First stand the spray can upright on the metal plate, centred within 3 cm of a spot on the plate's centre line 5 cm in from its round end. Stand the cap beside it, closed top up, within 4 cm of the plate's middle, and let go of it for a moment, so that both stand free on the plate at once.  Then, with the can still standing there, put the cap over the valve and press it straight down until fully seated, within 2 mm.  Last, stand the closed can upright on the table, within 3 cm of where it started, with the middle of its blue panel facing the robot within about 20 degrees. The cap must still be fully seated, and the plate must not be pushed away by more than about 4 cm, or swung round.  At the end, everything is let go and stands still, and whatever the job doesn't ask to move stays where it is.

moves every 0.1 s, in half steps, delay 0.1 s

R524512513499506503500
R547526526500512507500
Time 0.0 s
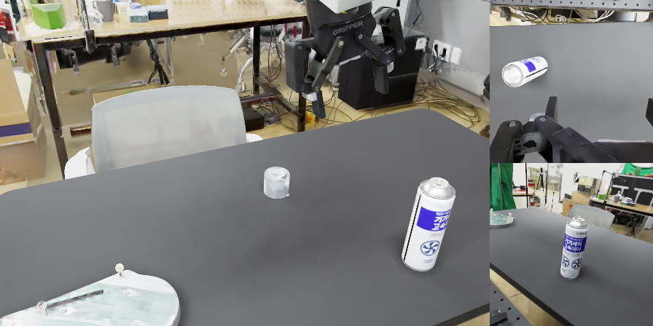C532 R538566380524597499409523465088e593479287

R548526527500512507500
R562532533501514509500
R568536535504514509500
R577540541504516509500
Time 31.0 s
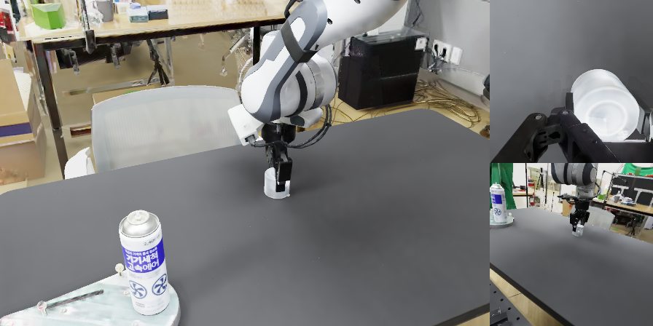C532 R521651463501600500480500598058e563511380

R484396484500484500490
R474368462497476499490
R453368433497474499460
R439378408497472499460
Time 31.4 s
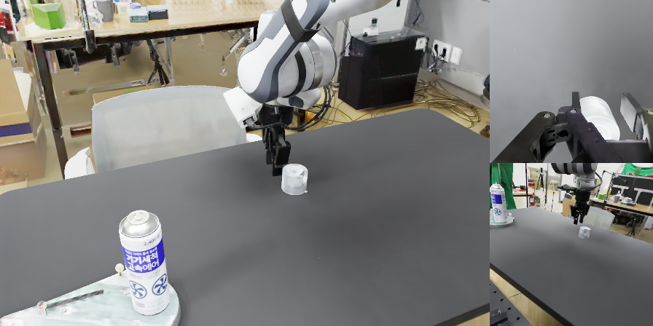C532 R517635462500600501473499596039e564505374

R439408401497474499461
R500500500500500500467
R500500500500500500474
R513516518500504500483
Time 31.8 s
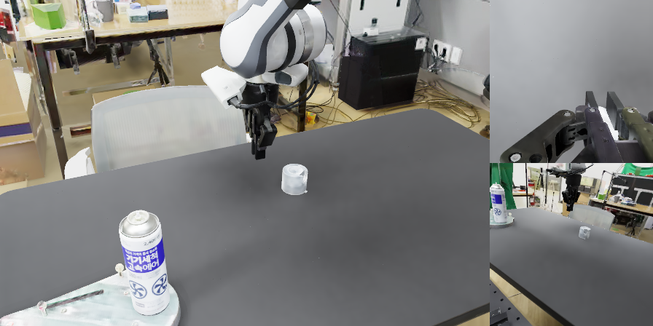C532 R512626453500600501468499595008e564497367

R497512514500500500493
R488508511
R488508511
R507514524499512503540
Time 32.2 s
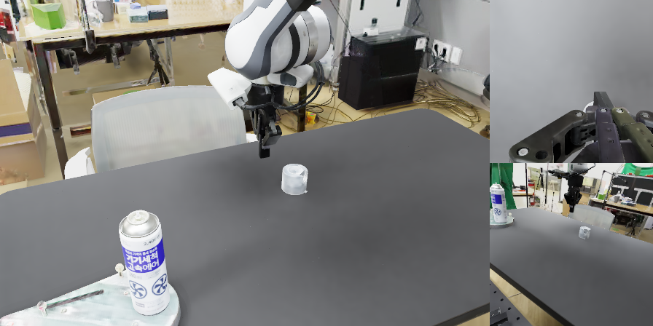C532 R513626454501600501468499595000e564497367

R527522539499524503540
R548530555499538503540
R556534563499542503540
R541532556499534503540
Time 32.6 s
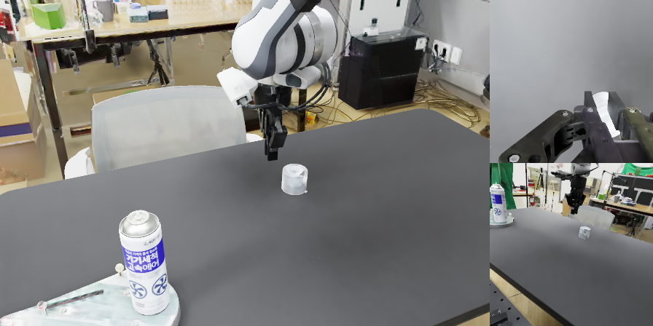C532 R519628457501600500483500598029e565498368

R532528553499530503540
R521526548499526503540
R517522546501524502540
R515520543501520502533
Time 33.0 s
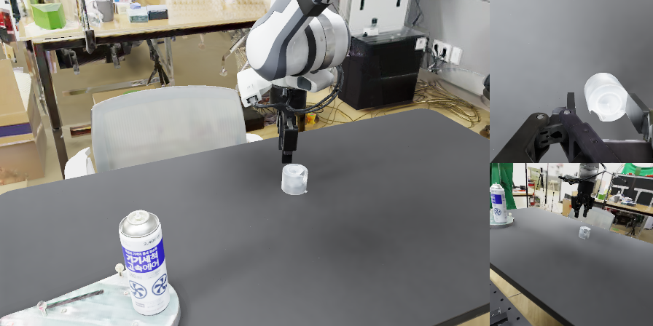C532 R526631461500600500497500600064e566500371

R509518538501514502524
R507516534501512502516
R506516533501512502507
R506516533501512502500
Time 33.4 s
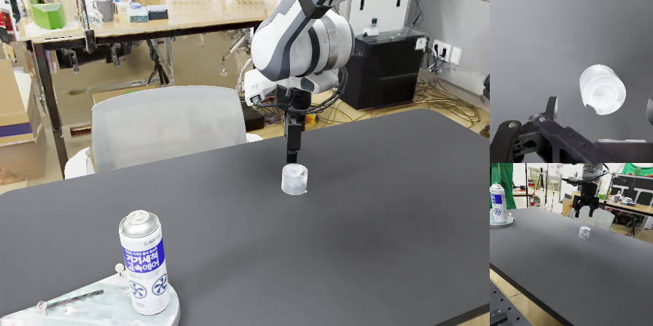C532 R528632463501600500503500600088e566501372

R507516534499512503500
R507516534499512503500
R504514531499510503500
R501514526501506502500
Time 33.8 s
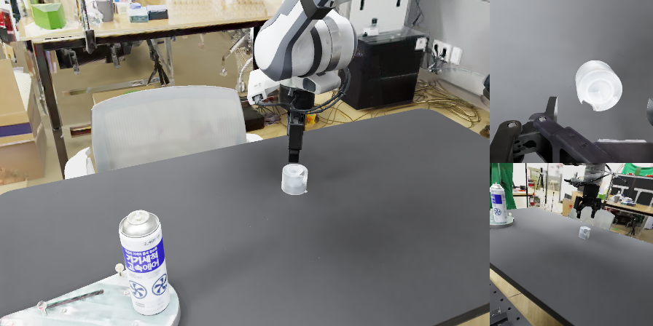C532 R530633465500600500509500600088e566502373

R496512522
R495510521
R493510522
R493510522
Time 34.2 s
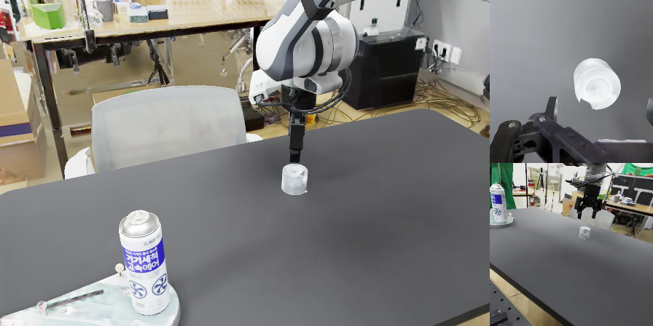C532 R530633466500600500510500600088e566503374

R494510519
R496508512
R498506508
hold
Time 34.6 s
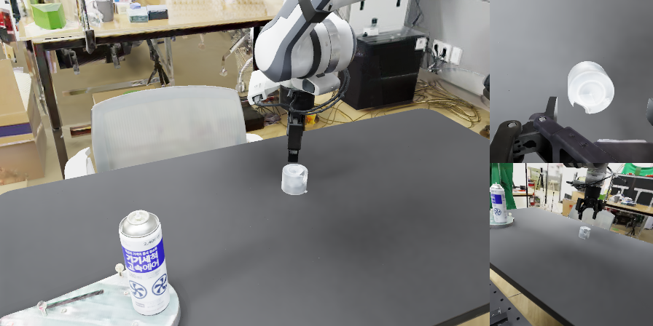C532 R530635468500600500510500599088e566504375

hold
R498496497
R499496496
R499496496
